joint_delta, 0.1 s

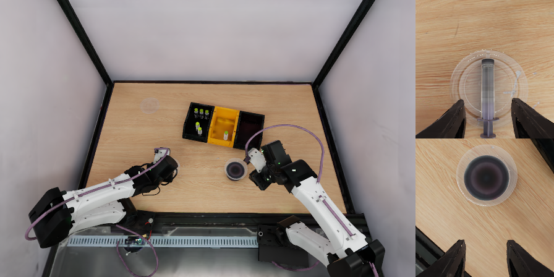R joints 31 59 51 -59 -7 -17, 187 -167 158, 27 31 -91, 76 -65 1, 36. L joints -45 58 25 -29 -26 -39, 211 193 73, 62 0 -79, 0 -100 0, 37. Camera -133 -22 968, 49 5 -87, 11 -99 0

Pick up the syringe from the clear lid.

R500500500500500500501 L534550476587520533501
